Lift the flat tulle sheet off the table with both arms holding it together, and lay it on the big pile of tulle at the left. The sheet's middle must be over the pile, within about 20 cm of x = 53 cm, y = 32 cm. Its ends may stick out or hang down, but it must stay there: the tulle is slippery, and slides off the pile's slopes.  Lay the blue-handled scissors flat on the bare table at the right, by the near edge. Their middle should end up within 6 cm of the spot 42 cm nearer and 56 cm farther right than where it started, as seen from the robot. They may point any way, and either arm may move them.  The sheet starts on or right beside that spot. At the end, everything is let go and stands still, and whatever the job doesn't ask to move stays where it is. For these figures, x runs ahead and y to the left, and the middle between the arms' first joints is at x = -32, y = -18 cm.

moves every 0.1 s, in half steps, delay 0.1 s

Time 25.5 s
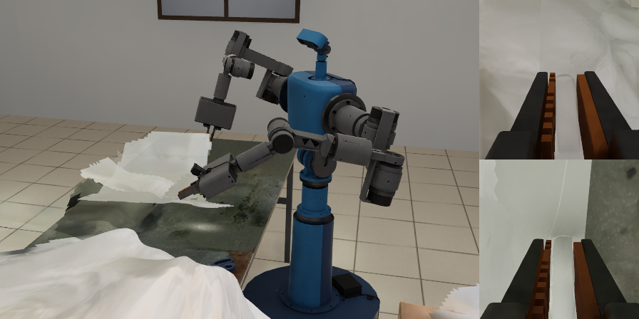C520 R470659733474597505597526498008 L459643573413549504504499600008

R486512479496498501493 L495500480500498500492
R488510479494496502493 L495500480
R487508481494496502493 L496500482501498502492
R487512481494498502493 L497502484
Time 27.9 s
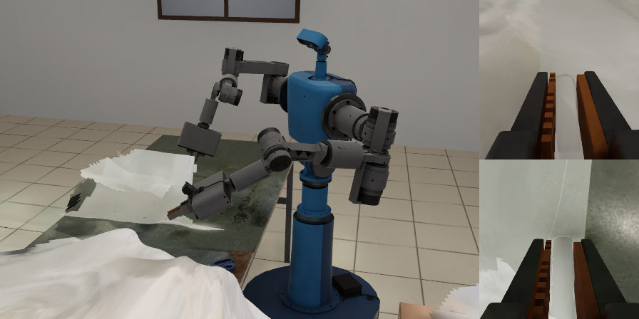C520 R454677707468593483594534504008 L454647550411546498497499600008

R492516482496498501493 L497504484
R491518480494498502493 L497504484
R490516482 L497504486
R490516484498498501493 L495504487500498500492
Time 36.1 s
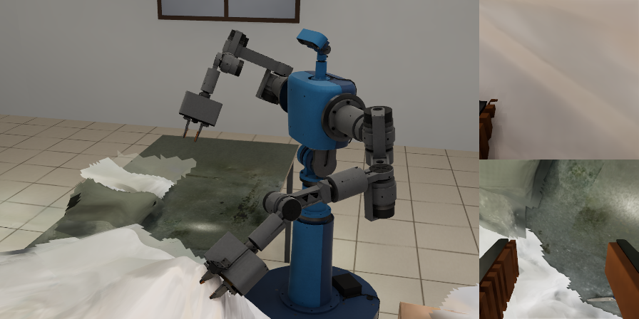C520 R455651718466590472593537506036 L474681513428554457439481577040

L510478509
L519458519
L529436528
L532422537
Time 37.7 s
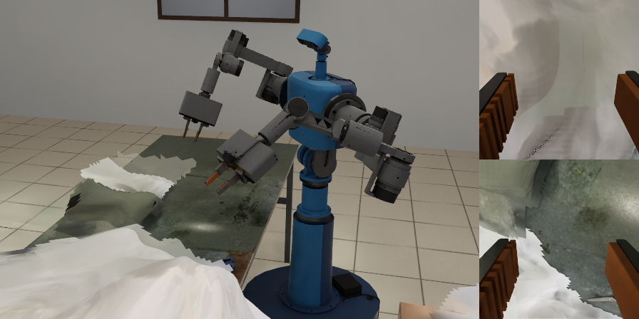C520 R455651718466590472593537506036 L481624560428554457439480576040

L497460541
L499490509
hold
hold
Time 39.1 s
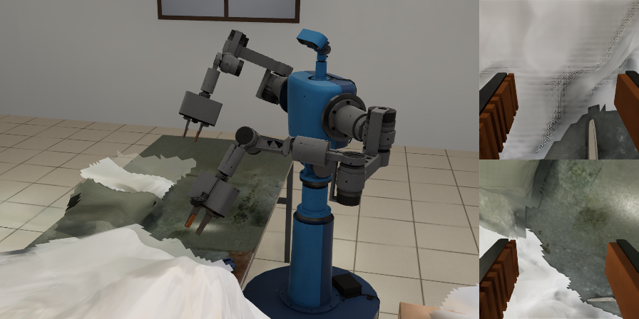C520 R455651718466590472593537506036 L466688595455583466433494574040

L530674627512502473500
L533630605510502480500
L522574564504500488500
L509526525
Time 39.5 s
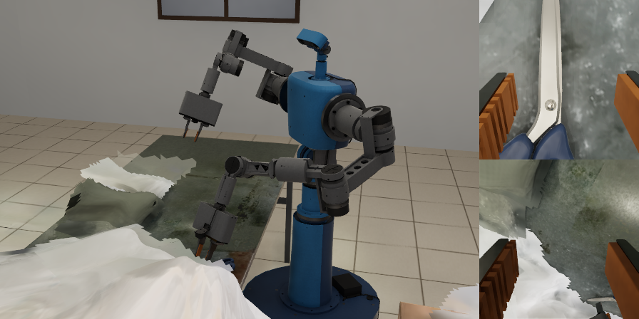C520 R455651718466590472593537506036 L472717617469591473433500574040

L501504504
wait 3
L499500498
L501502496
L501504496
L501502496
L501502496
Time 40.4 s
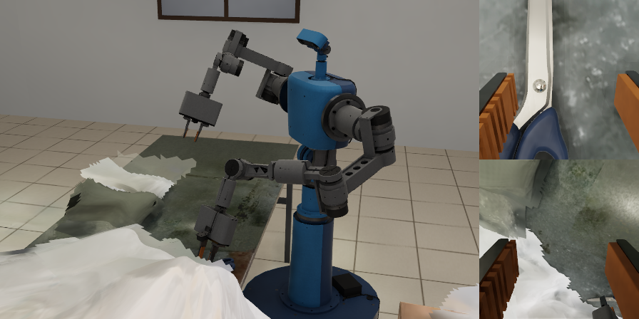C520 R455651718466590472593537506036 L471717617469591472433500574040

L501504496
L499502496
L499502496
L501502497
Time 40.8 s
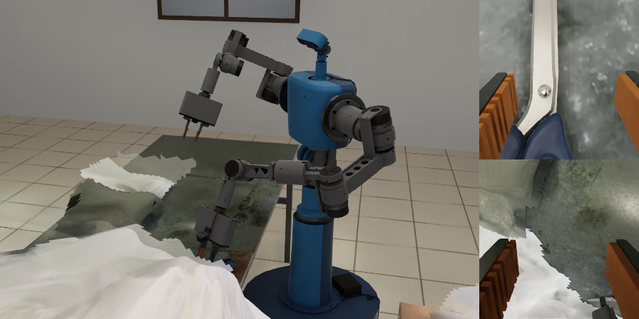C520 R455651718466590472593537506036 L471718616469591472433500574040

L501502497
L501504496
L501504496
L501502496
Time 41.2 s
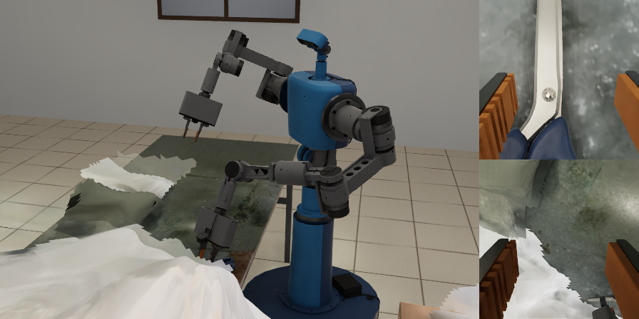C520 R455651718466590472593537506036 L472718616469591472433500574040

L500502494
L499502496
L499502496
L501504496
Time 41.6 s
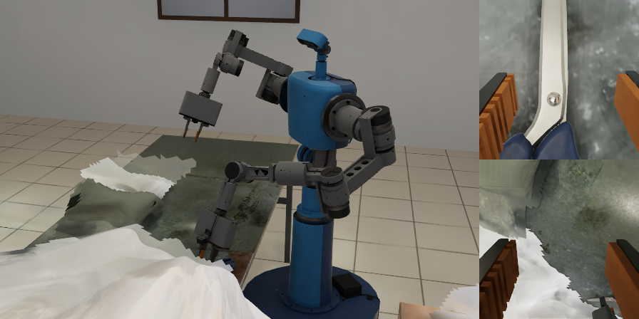C520 R455651718466590472593537506036 L471719615469591472433500574040

L501504496
L501502496
L501502496
L501502496
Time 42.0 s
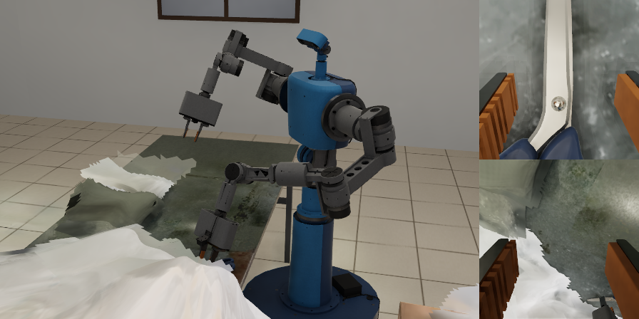C520 R455651718466590472593537506036 L472719614469591472433500574040

hold
L500504500
L500504500
L500504500
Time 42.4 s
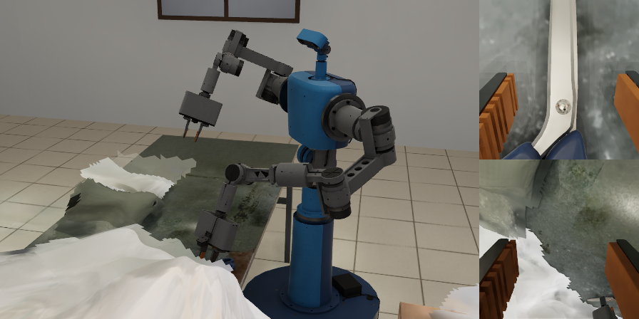C520 R455651718466590472593537506036 L472720613469591472433500574040

L499506498
L499506498
L500504500
L500504500
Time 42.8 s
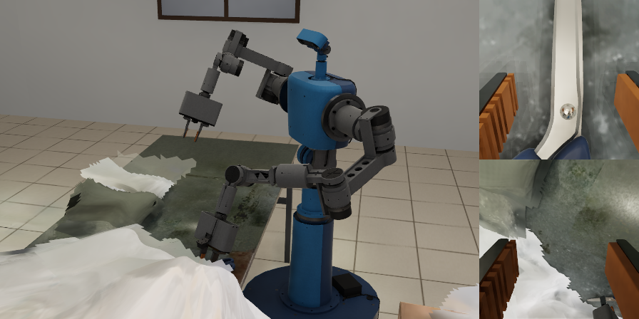C520 R455651718466590472593537506036 L472721613470591472433500574040

L500504500
L500504500
L500504500
L500504500
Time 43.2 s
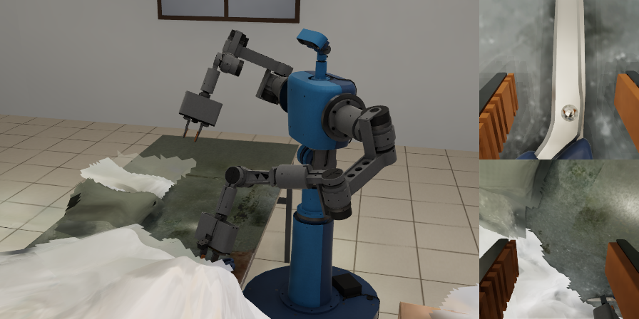C520 R455651718466590472593537506036 L472722613470591472433500574040

hold
L498502501
hold
L500502500
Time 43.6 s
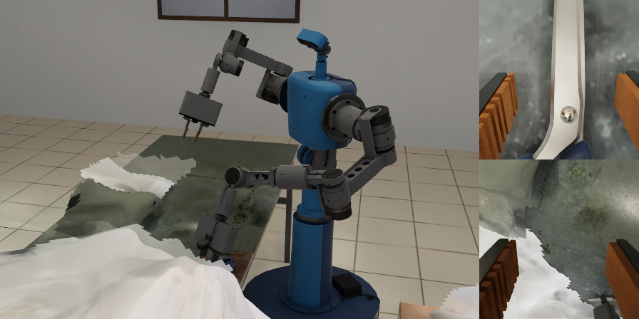C520 R455651718466590472593537506036 L472722613470591472433500574040

L500504500
hold
hold
L500502500
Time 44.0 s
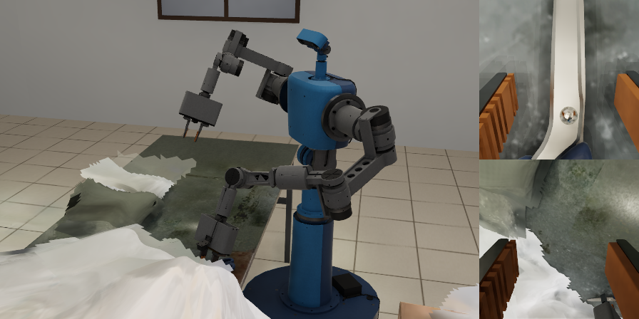C520 R455651718466590472593537506036 L472723613470591472433500574040

L500504500
hold
L500502500
L500504500
hold
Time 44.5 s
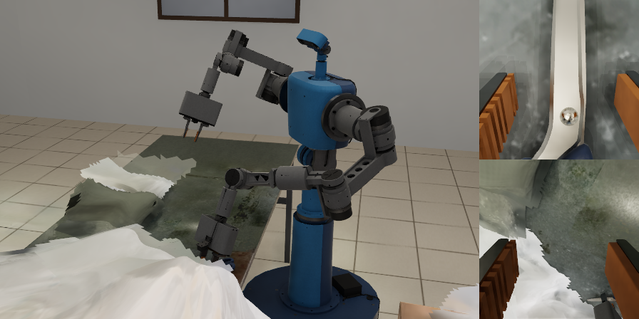C520 R455651718466590472593537506036 L472723613470591472433500574040

hold
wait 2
L502498499
L502496499
hold
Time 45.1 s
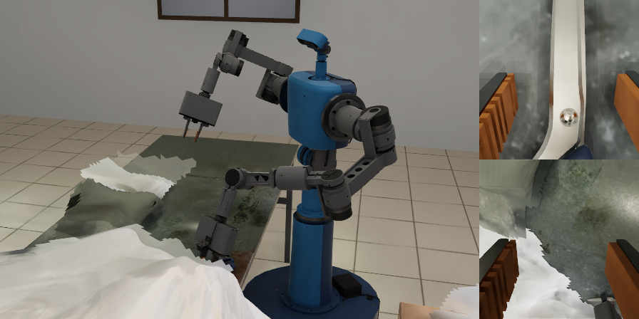C520 R455651718466590472593537506036 L472723613469591472433500574040

L500500500500500500460
L500502500500500500460
L500502500500500500481
L500500500500500500481
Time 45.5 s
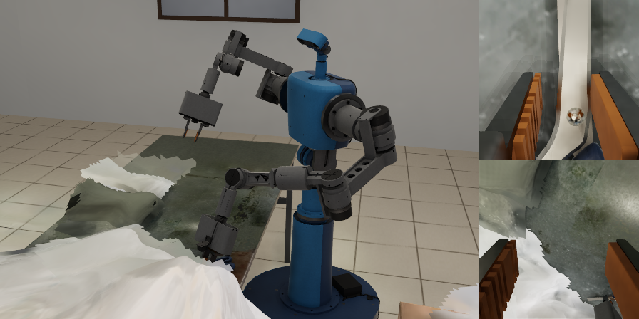C520 R455651718466590472593537506036 L472723613469591472433500574019

L500500500500500500481
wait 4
L499472503
L499444504500502500490
L496424531499514504490
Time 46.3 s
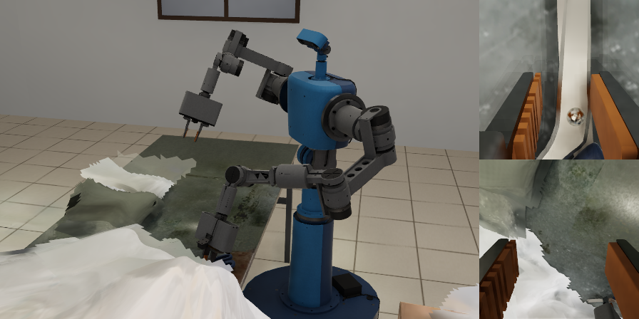C520 R455651718466590472593537506036 L472718614470591472433500574019

L494414555496526508490
L495414563496530508490
L494418568498530507490
L492416568496532508490
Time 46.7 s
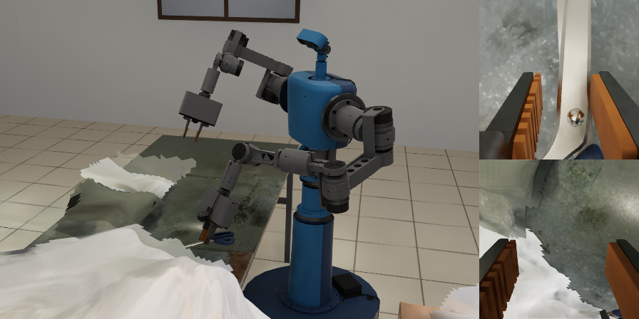C520 R455651718466590472593537506036 L470697630458588479454499589019

L494416568496532508490
L494418568498530507490
L492416568496530508490
L493416570496530508490
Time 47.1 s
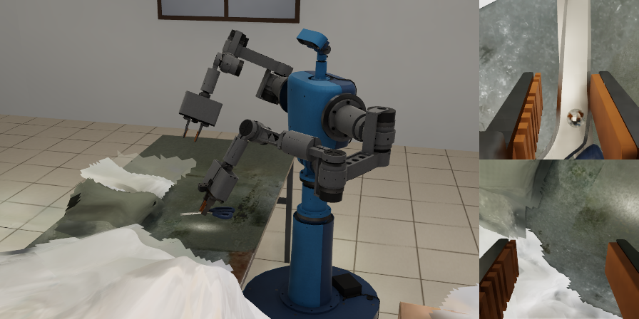C520 R455651718466590472593537506036 L469681642450586487473499596019

L495416570498532507490
L497452539499518504490
L499490509
hold
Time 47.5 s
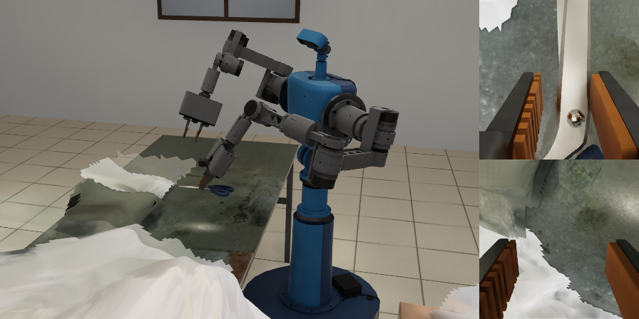C520 R455651718466590472593537506036 L468670651446584493487500599019

hold
L500504506500502500490
L502516523499510498490
L503532545498522494490
L505546570499530492490
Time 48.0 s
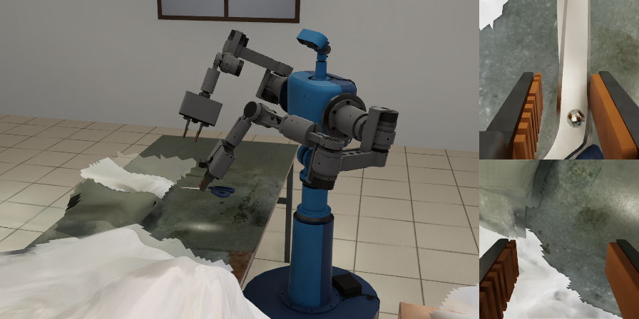C520 R455651718466590472593537506036 L469673656447585497496501600019

L510558590501538491490
L517568609501546491490
L525572627504552492490
L537574642506558494490
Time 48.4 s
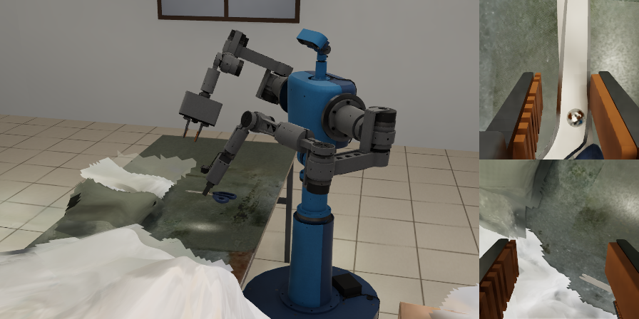C520 R455651718466590472593537506036 L472688680455588515531500595019

L549572652509560495490
L561566661512560498490
L570556664515560501490
L578544668518560504490
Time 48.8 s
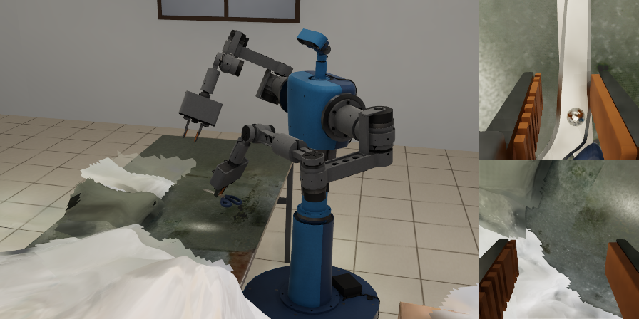C520 R455651718466590472593537506036 L484702714469586540571493570019

L583530666522556507490
L590516659524552508490
L588504649525548512490
L584492638525542512490
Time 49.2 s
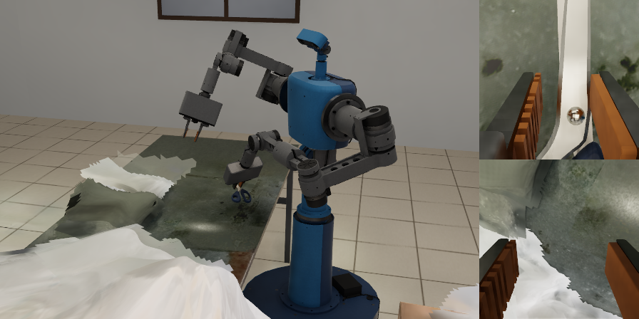C520 R455651718466590472593537506036 L502707749485575564594491533019

L579482623525536512490
L572478608524528513490
L561476589521522512490
L548476570518518509490
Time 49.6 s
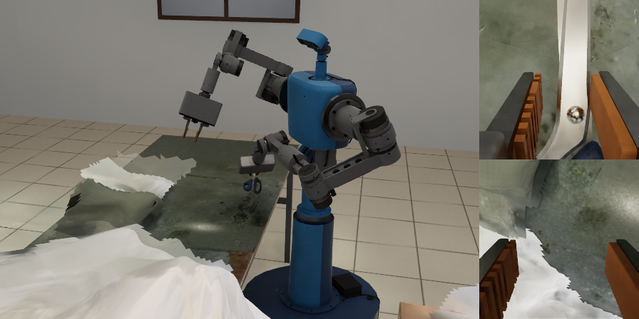C520 R455651718466590472593537506036 L517703773494562578600498509019

L534480549513512506490
L521488529508506504490
L508496510
hold
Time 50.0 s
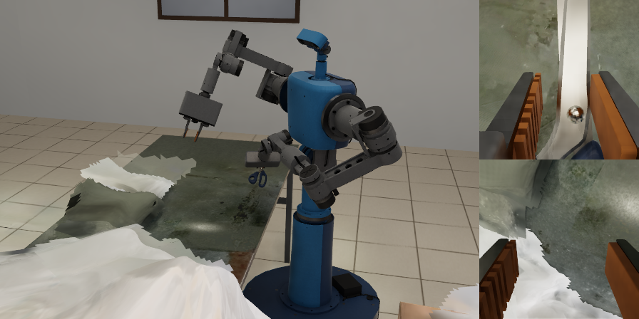C520 R455651718466590472593537506036 L522700780497557582600500503019

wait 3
L503512501
L503524503
L503526503
L503518503
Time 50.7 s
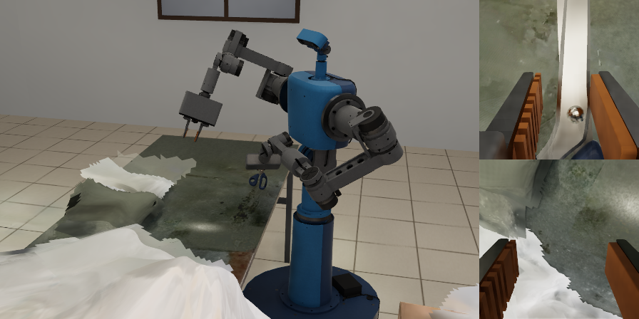C520 R455651718466590472593537506036 L523704780497557582600500503019

L503518503
L503524503
L503526503
L505524502
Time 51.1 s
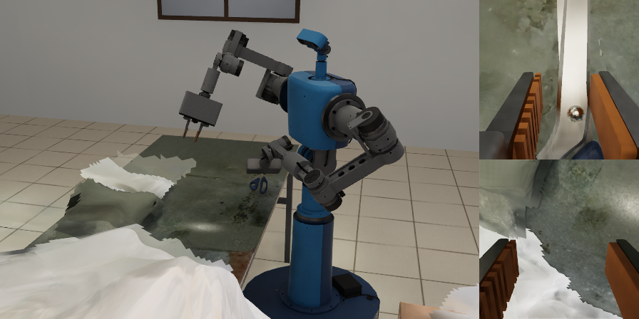C520 R455651718466590472593537506036 L523709781497557582600500503019

L505520502
L503518503
L503516501
L503514501
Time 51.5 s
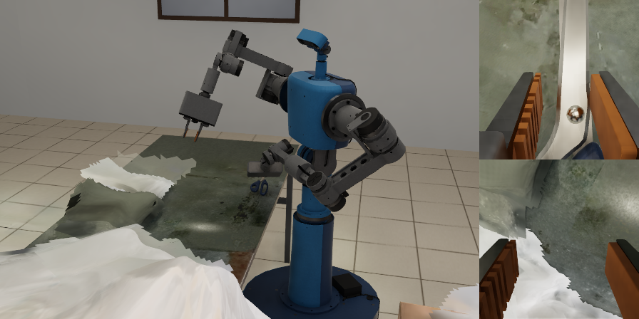C520 R455651718466590472593537506036 L525712782498556583600501502019

L503514501
L501514502
L501514502
L503512501
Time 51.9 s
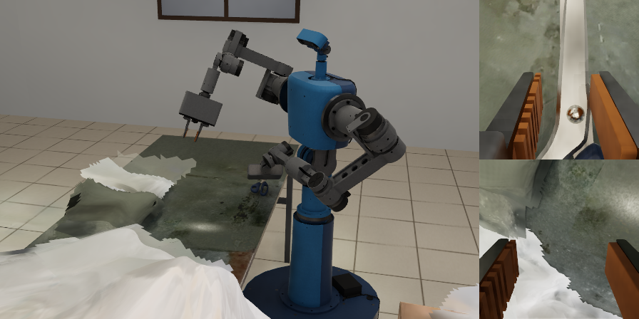C520 R455651718466590472593537506036 L525715782497556583600501503019

L503510501
L503508501
L500508500
L500508500
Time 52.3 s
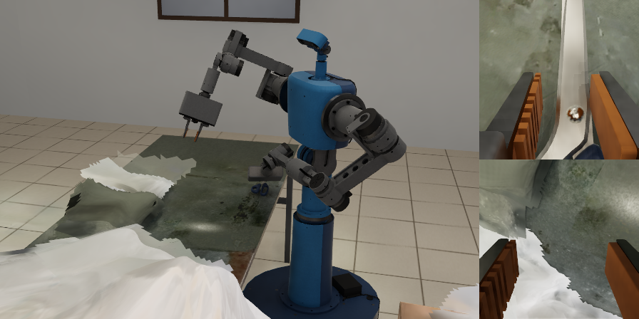C520 R455651718466590472593537506036 L525717783497556583600501503019

L502508499
L502506499
L501506502
L500506500
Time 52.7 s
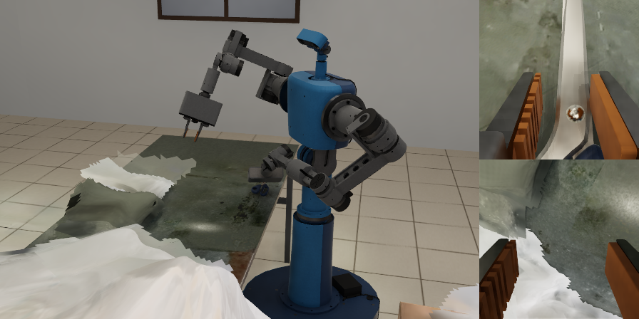C520 R455651718466590472593537506036 L525718783497556583600501503019

L502504499
L500506500
L500506500
L502504499
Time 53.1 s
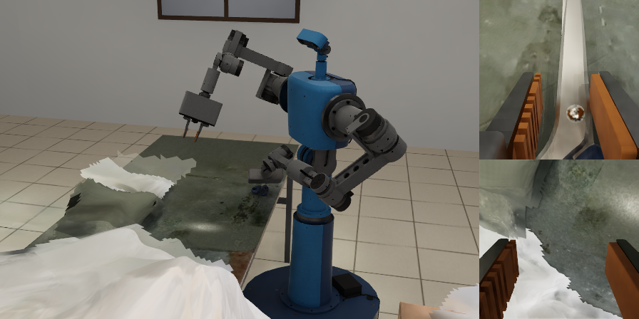C520 R455651718466590472593537506036 L525719783497556583600501502019

L501504502
L500506500
L502506499
L501504502
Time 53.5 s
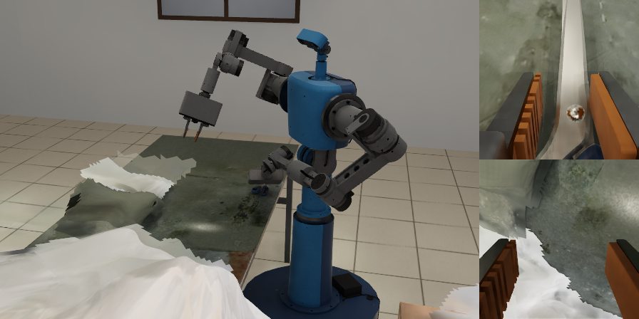C520 R455651718466590472593537506036 L526720783497556583600501502019

L500504500
hold
hold
hold
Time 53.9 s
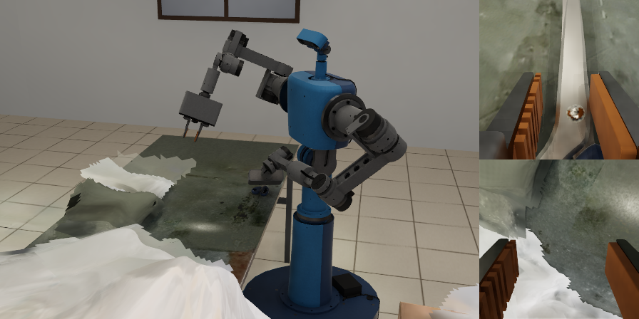C520 R455651718466590472593537506036 L525720783497556583600501502019

hold
L500500500500502500515
L500500500500502500515
L500500500500500500506
hold
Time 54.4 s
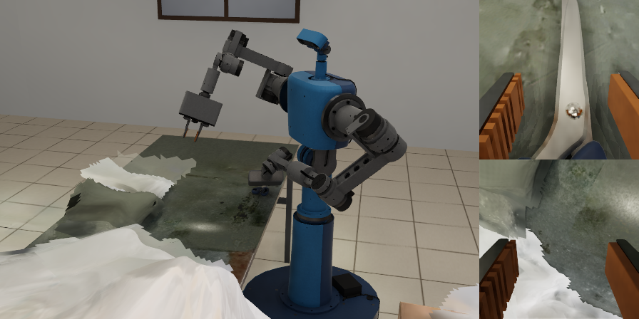C520 R455651718466590472593537506036 L526721783498556583600500502035

hold
hold
L502472499
L501446496
L498430471
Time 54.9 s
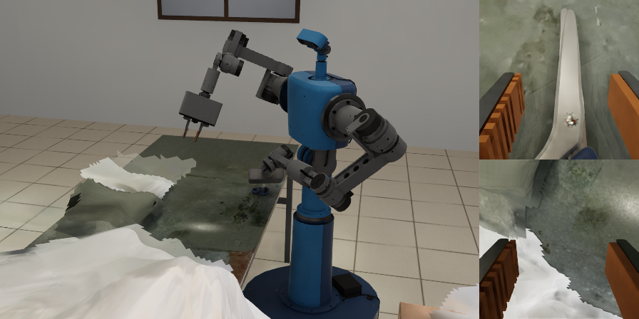C520 R455651718466590472593537506036 L526715783498556583600500502035

L499420449
L500420439
L498420435
L497458461
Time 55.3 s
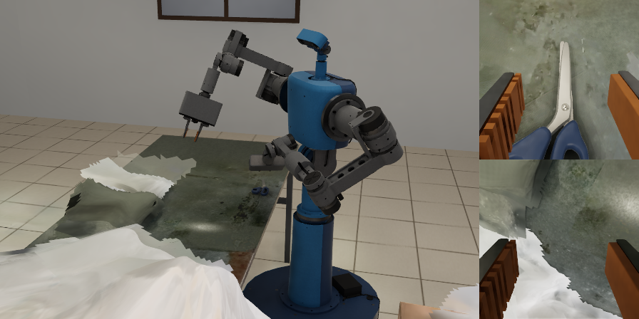C520 R455651718466590472593537506036 L526697771498556583600500502035

L496492489
hold
hold
hold
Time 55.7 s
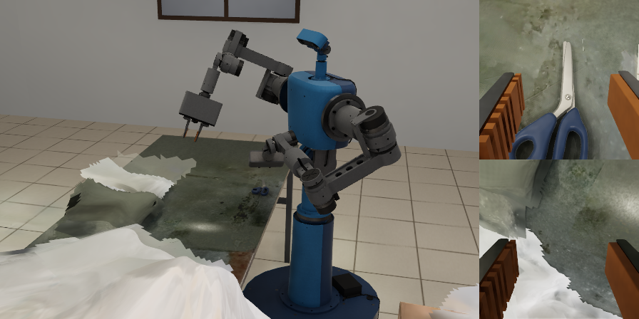C520 R455651718466590472593537506036 L526696769498556583600500502035

hold
hold
hold
hold
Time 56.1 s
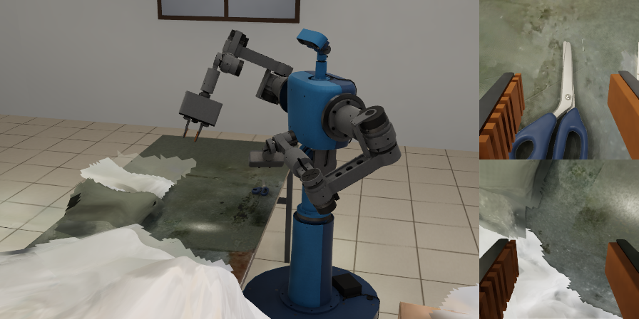C520 R455651718466590472593537506036 L526696769498556583600500502035

hold
hold
hold
hold
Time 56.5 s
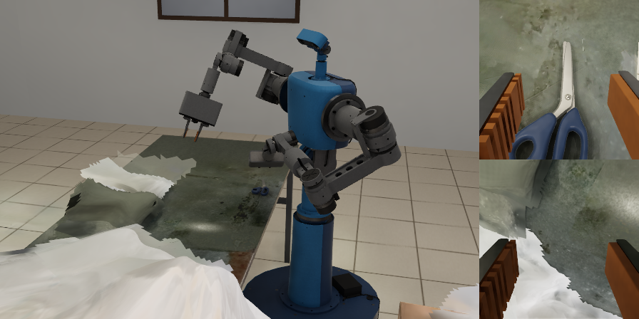C520 R455651718466590472593537506036 L526696769498556583600500502035

hold
hold
hold
hold
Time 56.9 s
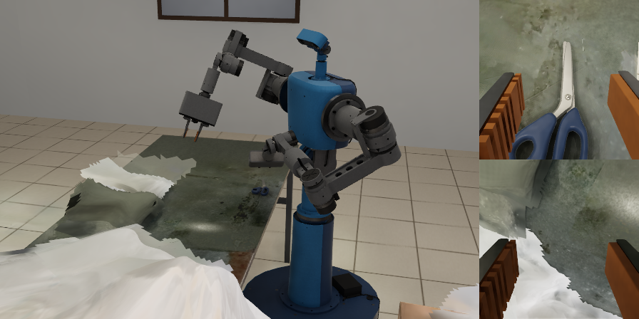C520 R455651718466590472593537506036 L526696769498556583600500502035

done
